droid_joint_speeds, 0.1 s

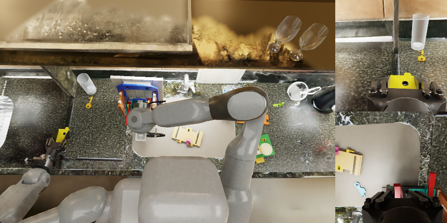R joints 62 83 -84 110 15 -10 -67, 367 79 175, 28 -1 -96, 3 100 -1, 16. L joints 0 26 84 -112 -77 -22 0, 334 517 73, 88 -3 -48, -3 -100 1, 55. Camera 50 -5 1217, 33 -1 -94, 1 -100 1

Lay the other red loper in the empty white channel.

[-0.15, 0.01, -0.03, -0.01, -0.13, -0.05, 0.02, 1.00, 0.00, 0.00, 0.00, 0.00, 0.00, 0.00, 0.00, 0.53]
